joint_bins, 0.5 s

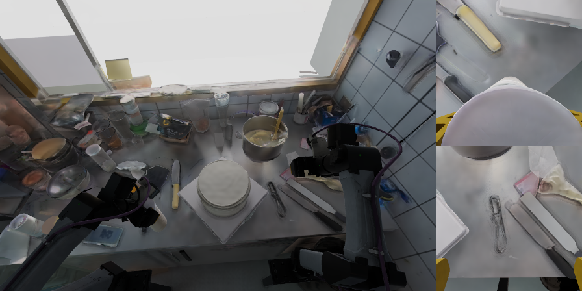R joints -14 76 97 -84 -7 -11, 267 -386 314, 47 1 -88, -1 -100 -1, 93. L joints -29 64 68 -70 7 8, 199 205 224, 30 -30 -90, -64 -77 5, 65. Camera -75 -54 880, 65 -2 -76, -7 -100 -3

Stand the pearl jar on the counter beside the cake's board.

128 128 128 128 128 128 255 101 125 96 158 119 110 67
